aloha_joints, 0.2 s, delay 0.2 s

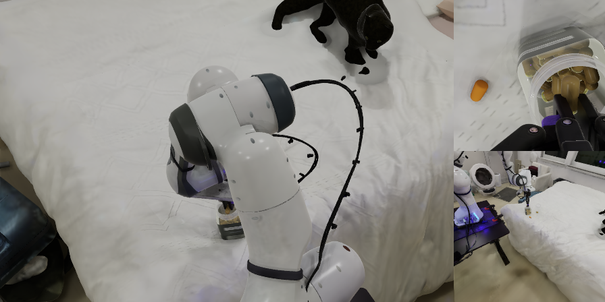R joints 15 31 -22 -128 -3 158 38, 535 -111 110, 0 -21 -98, 65 74 -16, 9. Camera -607 420 1454, 67 -31 -68, -42 -91 0
[0.256, 0.540, -0.389, -2.236, -0.058, 2.750, 0.669, 0.11]

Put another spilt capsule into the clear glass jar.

[0.220, 0.554, -0.353, -2.241, -0.029, 2.781, 0.653, 0.28]
